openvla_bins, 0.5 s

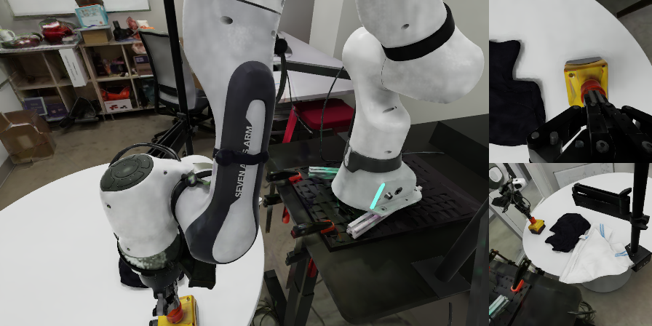R -145 281 542, 1 80 60, 5 60 -80, 0. Camera 659, 0 -80 -59

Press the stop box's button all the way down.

132 94 105 129 130 128 134
